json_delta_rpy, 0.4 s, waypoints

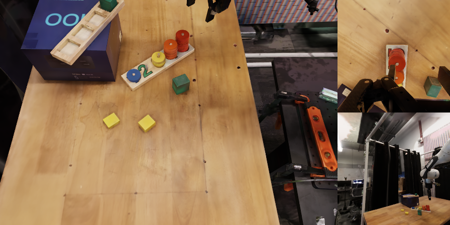R 499 -152 143, 2 2 -100, -70 72 0, 59. Camera 530 328 552, 4 -45 -89, -100 -9 0

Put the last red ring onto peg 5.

{"arm": {"position": {"x": -13.4, "y": -2.2, "z": 1.3}, "rotation": {"roll": -1.5, "pitch": 1.3, "yaw": 0.6}, "grip": 0.73}}
